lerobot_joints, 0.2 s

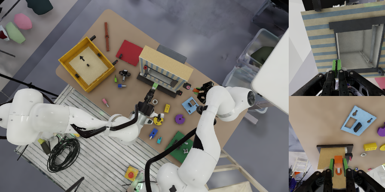R joints 7 33 -6 -78 35 104 74, 694 -254 138, -8 50 -86, -99 -15 0, 20. L joints -49 14 -9 -116 108 106 -41, 550 -39 262, 99 15 0, 0 0 -100, 0. Camera 361 -111 1267, 11 8 -99, 59 -81 0
{"right_j1.pos": 6.9, "right_j2.pos": 32.6, "right_j3.pos": -6.2, "right_j4.pos": -77.8, "right_j5.pos": 35.2, "right_j6.pos": 103.6, "right_j7.pos": 73.8, "right_grip.pos": 25, "left_j1.pos": -48.6, "left_j2.pos": 13.7, "left_j3.pos": -8.8, "left_j4.pos": -116.1, "left_j5.pos": 108.4, "left_j6.pos": 106.0, "left_j7.pos": -41.0, "left_grip.pos": 0}

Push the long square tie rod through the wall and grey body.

{"right_j1.pos": 7.2, "right_j2.pos": 32.3, "right_j3.pos": -6.1, "right_j4.pos": -78.2, "right_j5.pos": 35.3, "right_j6.pos": 104.0, "right_j7.pos": 74.0, "right_grip.pos": 1, "left_j1.pos": -48.6, "left_j2.pos": 13.7, "left_j3.pos": -8.8, "left_j4.pos": -116.1, "left_j5.pos": 108.4, "left_j6.pos": 106.0, "left_j7.pos": -41.0, "left_grip.pos": 0}
